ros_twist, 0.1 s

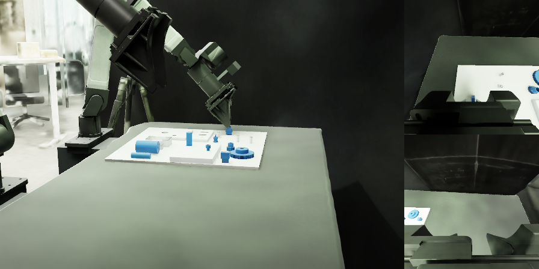R 336 -243 236, 75 2 -66, 3 -100 1, 73. L 380 391 42, 69 2 -73, 1 -100 -2, 25. Camera 558 -1025 333, -17 96 -22, 98 18 0

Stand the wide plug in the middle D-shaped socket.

right_twist: {linear: {x: 0.000, y: 0.000, z: 0.000}, angular: {x: 0.00, y: 0.00, z: 0.00}}
right_gripper: {position: 0.073}
left_twist: {linear: {x: -0.002, y: -0.001, z: -0.019}, angular: {x: -0.02, y: 0.03, z: 0.00}}
left_gripper: {position: 0.025}
